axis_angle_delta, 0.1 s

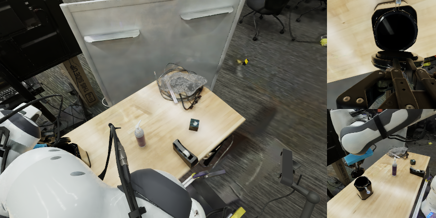R 507 171 287, 16 -10 -98, 37 93 -3, 12. Camera 7 -6 946, 42 -35 -84, -64 -77 0

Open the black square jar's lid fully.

position: 2.9 0.5 0.2; rotation: 0.45 0.88 0.14 17.3; gripper: 0.0
